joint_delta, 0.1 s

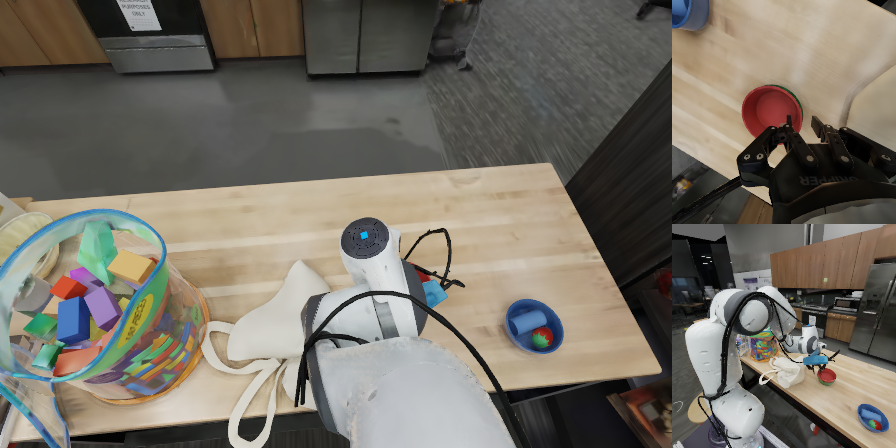R joints -2 1 -16 -139 -20 146 -18, 476 -189 63, 4 -23 -97, -26 94 -23, 41. Camera 229 -10 826, 51 -14 -85, -27 -96 0

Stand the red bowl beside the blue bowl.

R497501498494501519493499
